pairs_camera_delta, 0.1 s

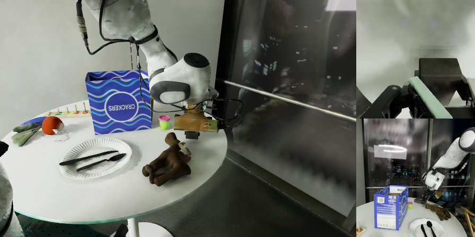R 57 55 791, 2 61 79, -99 -7 8, 50. Camera 435, 4 -90 -44

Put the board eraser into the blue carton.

position x=-19 y=-85 z=-62 rotation rx=+1.1 ry=-0.3 rz=-1.6 grip=-40
